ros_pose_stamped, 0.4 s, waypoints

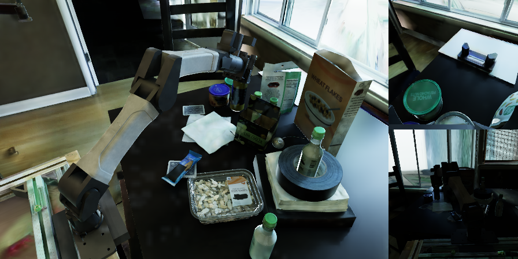R 659 236 130, 82 29 -50, 33 -94 0, 50. Camera 56 -397 634, 39 64 -66, 84 -54 -2
pose: {position: {x: 0.6586, y: 0.2357, z: 0.1299}, orientation: {x: -0.853, y: -0.147, z: -0.494, w: 0.085}}
gripper: {position: 0.0502}

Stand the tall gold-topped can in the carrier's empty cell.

pose: {position: {x: 0.6104, y: 0.2181, z: 0.2045}, orientation: {x: -0.853, y: -0.146, z: -0.494, w: 0.085}}
gripper: {position: 0.0080}
